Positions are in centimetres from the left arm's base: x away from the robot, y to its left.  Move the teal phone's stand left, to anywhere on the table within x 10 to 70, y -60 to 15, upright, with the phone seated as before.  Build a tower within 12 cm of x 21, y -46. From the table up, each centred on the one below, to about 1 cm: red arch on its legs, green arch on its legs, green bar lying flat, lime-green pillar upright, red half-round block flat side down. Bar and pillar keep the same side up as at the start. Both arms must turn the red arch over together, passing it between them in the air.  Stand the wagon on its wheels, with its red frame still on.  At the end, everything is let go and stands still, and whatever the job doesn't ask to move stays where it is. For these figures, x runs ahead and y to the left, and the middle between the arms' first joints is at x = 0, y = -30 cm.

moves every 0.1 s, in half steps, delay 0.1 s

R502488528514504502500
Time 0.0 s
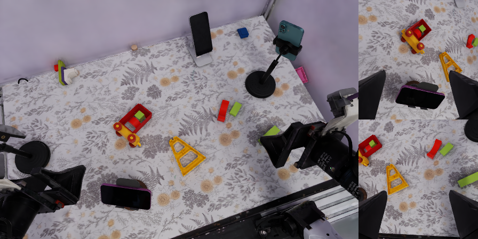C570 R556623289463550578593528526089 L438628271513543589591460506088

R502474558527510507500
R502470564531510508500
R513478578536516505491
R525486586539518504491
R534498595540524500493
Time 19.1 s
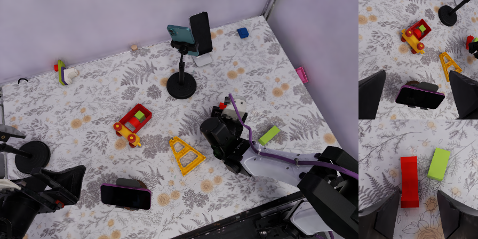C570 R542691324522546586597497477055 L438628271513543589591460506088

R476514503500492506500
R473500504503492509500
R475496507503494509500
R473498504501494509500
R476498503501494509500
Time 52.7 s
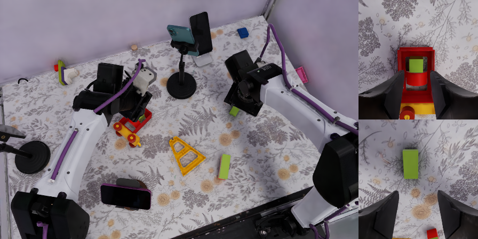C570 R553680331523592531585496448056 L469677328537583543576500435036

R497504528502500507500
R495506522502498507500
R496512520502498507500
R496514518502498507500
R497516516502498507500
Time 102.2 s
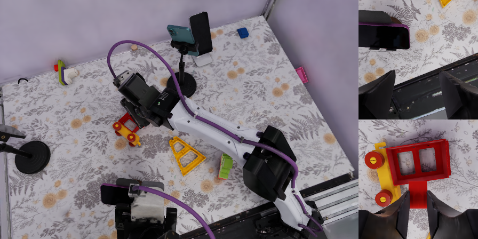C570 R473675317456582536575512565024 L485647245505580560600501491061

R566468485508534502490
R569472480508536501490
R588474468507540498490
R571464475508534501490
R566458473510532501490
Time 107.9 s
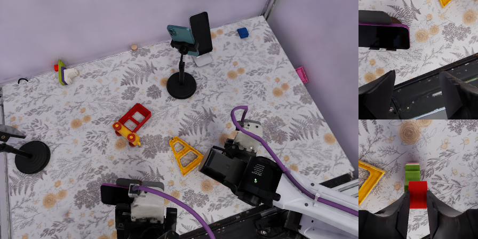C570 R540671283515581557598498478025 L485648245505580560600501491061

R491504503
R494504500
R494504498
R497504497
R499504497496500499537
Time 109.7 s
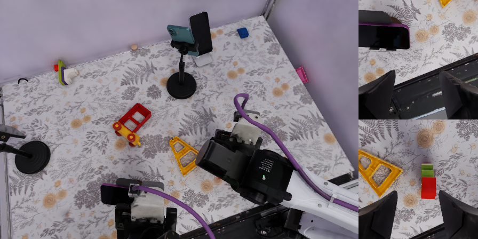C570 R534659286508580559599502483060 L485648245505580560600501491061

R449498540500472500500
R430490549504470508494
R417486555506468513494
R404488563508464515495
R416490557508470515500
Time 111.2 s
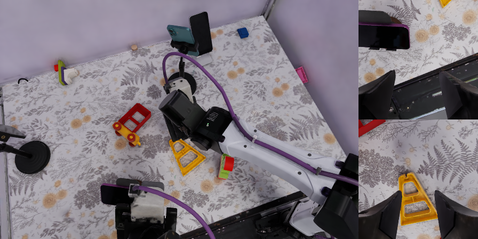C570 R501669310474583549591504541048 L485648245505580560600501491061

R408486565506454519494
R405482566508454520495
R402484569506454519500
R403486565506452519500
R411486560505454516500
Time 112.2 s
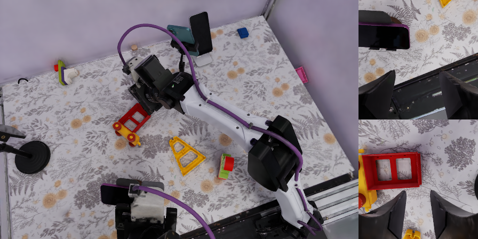C570 R473676332447579533564511576036 L485648245505580560600501491061

R471484524503486509500
R479488519503492509500
R486494512501494509500
R489498509502498507500
R488504511502498507500
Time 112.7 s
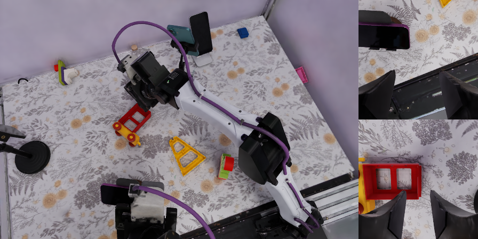C570 R471677334445578531561512578036 L485648245505580560600501491061

R489508513502498507500
R487510513504500508500
R487506513503500509500
R487502513503500509500
R487496513503500509500
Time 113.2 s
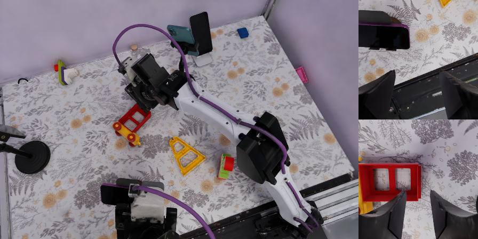C570 R471680334446579530561512578036 L485648245505580560600501491061

R487492513503500509500
R487492513503500509500
R488492511504500508500
R490494511504500508500
R494498506
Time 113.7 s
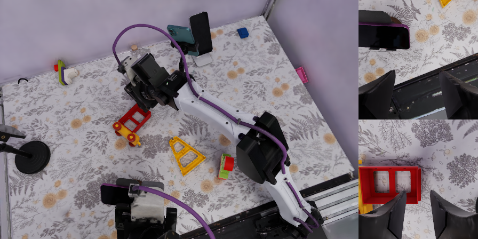C570 R470679335445577532561512578036 L485648245505580560600501491061

R497500503
hold
hold
hold
hold
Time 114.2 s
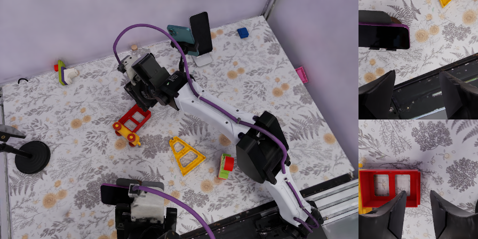C570 R469679335443576532561512579036 L485648245505580560600501491061

hold
R498512499
R496526501499502502500
R496538501
R494546498
R494534500
R494526500
R492520499
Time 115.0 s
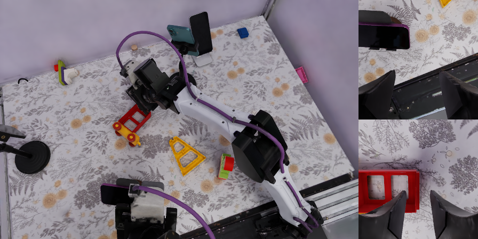C570 R469686335443576532561513578036 L485648245505580560600501491061

R492520498
R493518496
R493520496
R494522494
R494524494501498498500
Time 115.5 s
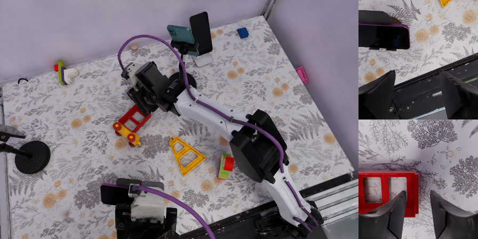C570 R469689335443575532561513578036 L485648245505580560600501491061

R494520494
R494514494
R494508494
R493502496
R493502496
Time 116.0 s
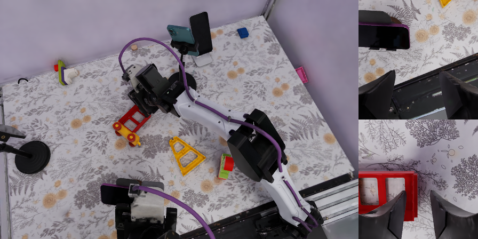C570 R469691335443575532561513578036 L485648245505580560600501491061

R496502494
R495502496
R499502497
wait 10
R498500499
R497500497
R497500497501500498464
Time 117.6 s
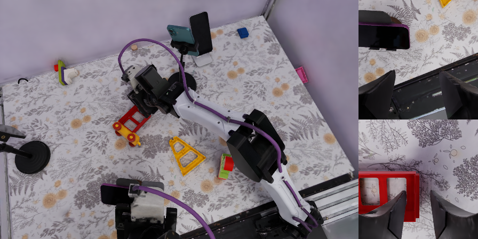C570 R469691334443576532561514578036 L485648245505580560600501491061

R496500499501500498464
R498500499500500500476
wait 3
R498472508502500501498
R496446513503500503498
R496430511513498498498
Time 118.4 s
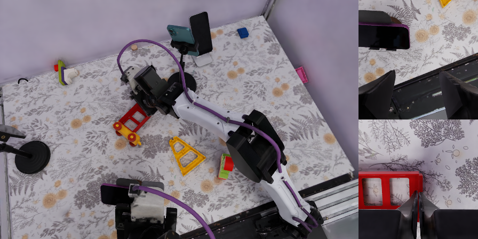C570 R468691334443576531561513578003 L485648245505580560600501491061

R498416508523494493498
R502410507536492486498
R501396504547488484498
R494372511557486485498
R497362516562486484498
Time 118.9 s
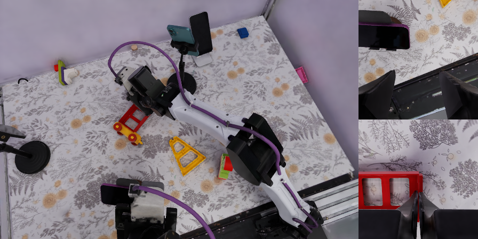C570 R467686334448576540556494582003 L485648245505580560600501491061

R500360521564486485498
R501364523566488485498
R498368525567488488498
R495368523568488491498
R489366522568486492498
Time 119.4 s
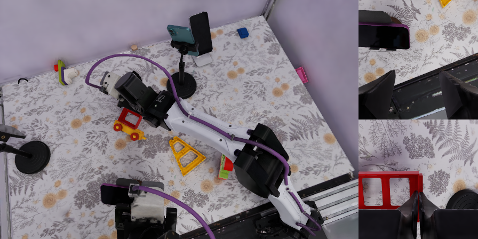C570 R466674335453567557543461581003 L485648245505580560600501491061

R487364521569486495498
R487362521570488497498
R490364518572488498498
R489368515572488498498
R489368513571488500498
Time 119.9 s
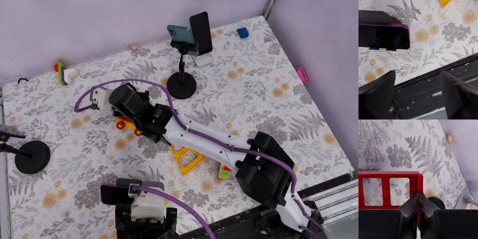C570 R464666336451551571527432568003 L485648245505580560600501491061

R489370513573488501498
R492372512573488503498
R496376511573490503498
R498378508573490503498
R500384506575490503498
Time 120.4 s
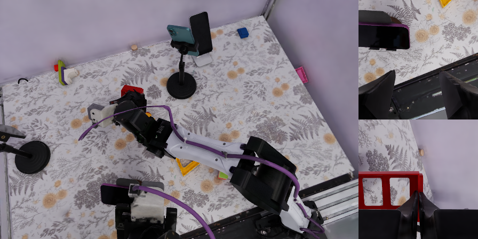C570 R462663337447533578513412546003 L485648245505580560600501491061

R499394502575490503498
R499416502573490501498
R498440499570490497498
R497470501553492498498
R498490499535494497498
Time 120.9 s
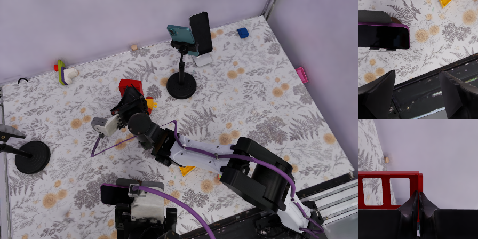C570 R462657338442506581502400509003 L485648245505580560600501491061

R498488499523494501498
R498476499517494507498
R498476499512494508498
R498486499508494507498
R499494502507496504498
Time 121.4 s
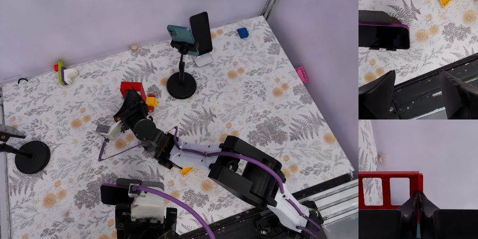C570 R462660337441502581499400502003 L485648245505580560600501491061

R499498502505496504498
R499498502505496504498
R499490502504496506498
R501484503504496506498
R501480503504496508498
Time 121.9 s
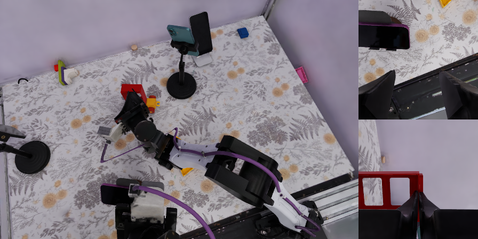C570 R462663337440503580496400501003 L485648245505580560600501491061

R501478503504496508498
R501478503504498508498
R501476503504498508498
R500478500504498508498
R500480500504498506498
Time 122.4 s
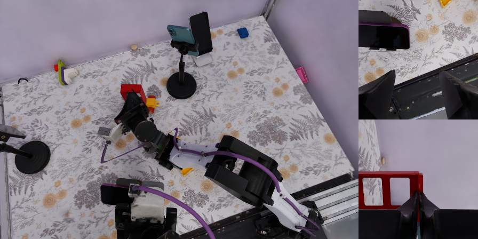C570 R461662337439502579498400501003 L485648245505580560600501491061

R500484500
R500488500
R501490503
R501492503
R501494503
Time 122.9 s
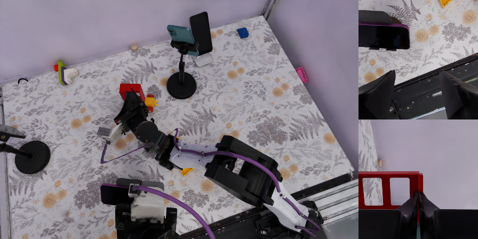C570 R461661337438500579499400499003 L485648245505580560600501491061

R501494503
R501494503
R501494503
R501494503
R502494501
R501494503
R501494503
R502494501
R502496501
R501494503
R502496501
R502496501
R501506498
R501514496503500503498
R501522496
R501530496
R501536498
R501542498
R501548498498500493498
R501550498498500493498
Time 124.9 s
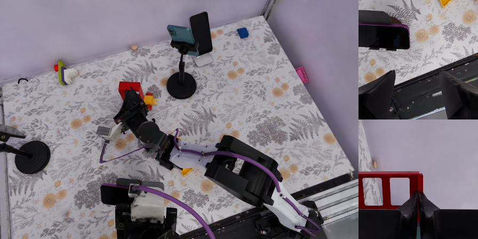C570 R461658337438495579503400496003 L485648245505580560600501491061

R501552498496500492498
R501552498496500492498
R501548498496500492498
R501538498
R499516497499500497534
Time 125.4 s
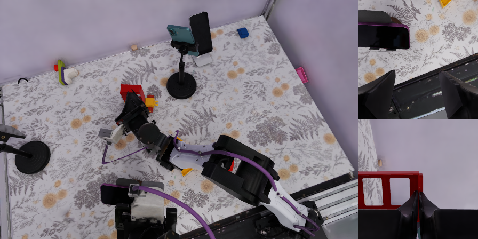C570 R462665336438499579499400498003 L485648245505580560600501491061

R498496499501500503534
R498496499499500502529
hold
hold
hold
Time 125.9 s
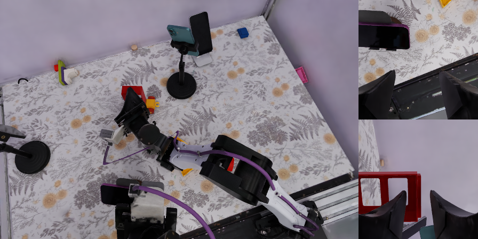C570 R462665336438498579500400497036 L485648245505580560600501491061

hold
R509500484
R521498469
R531492455
R536470453
R529448450502500507500
R523446455503500509500
R517446468505500510500
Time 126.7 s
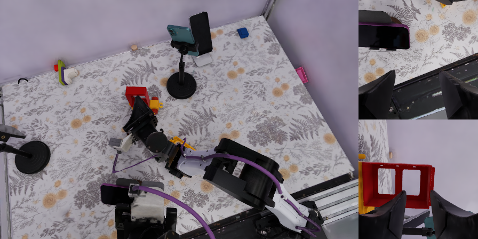C570 R468669330438503578495400500036 L485648245505580560600501491061

R520434471505502512500
R523426468505502512500
R520430471505502510500
R509436478505502512500
R504454489503502509500
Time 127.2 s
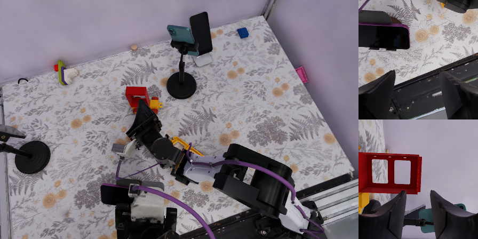C570 R471664326438502578496400499036 L485648245505580560600501491061

R504470493502502507500
R504472493502502507500
R504472493502502507500
R502472492502502507500
R502474492503500505500
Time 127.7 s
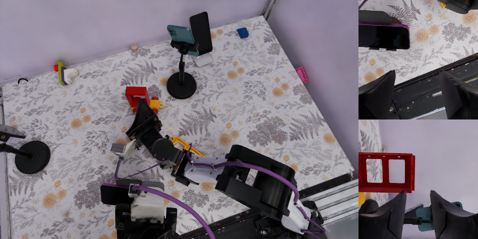C570 R471661325438500579498400498036 L485648245505580560600501491061

R499482496
R501494498
hold
R500506500
R499506502
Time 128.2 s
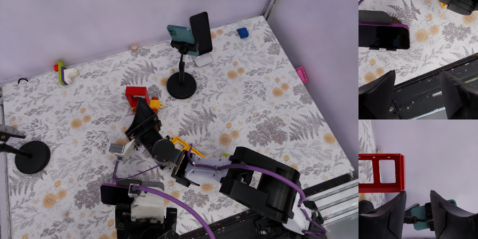C570 R471658324438498579500400497036 L485648245505580560600501491061

R499506502
R499506502
R499506502
R500506500
R499506502
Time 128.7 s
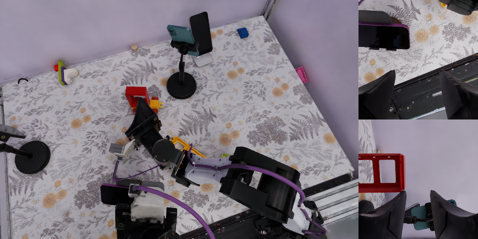C570 R471658324438498579500400497036 L485648245505580560600501491061

R499506502
R500506500
R500506500
R499506502
R500506500
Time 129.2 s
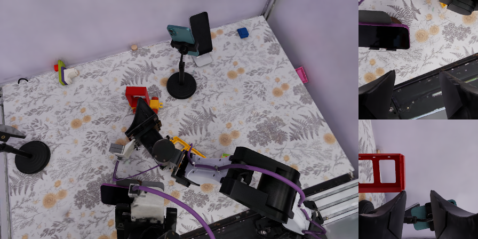C570 R471658324438498579500400497036 L485648245505580560600501491061

R500506500
R500504500
R500504500
R500504500
R500504500
R500504500
R500504500
done
